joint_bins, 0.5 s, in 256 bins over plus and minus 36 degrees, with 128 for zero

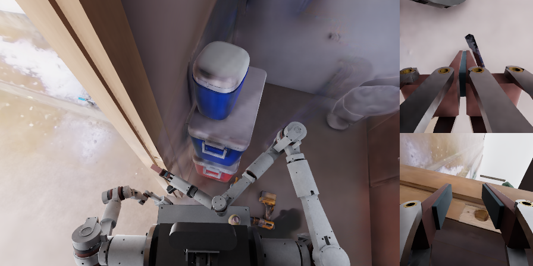R joints 4 100 3 -124 17 76 -13, 300 200 880, 52 83 -20, -4 26 96, 39. L joints 42 79 79 -43 -42 -35 34, 240 234 20, -23 -47 -85, -43 83 -35, 0. Camera 41 -2 1716, 46 3 -89, 2 -100 -2

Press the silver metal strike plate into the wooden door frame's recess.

128 128 128 128 128 128 128 129 123 120 117 115 129 147 152 0
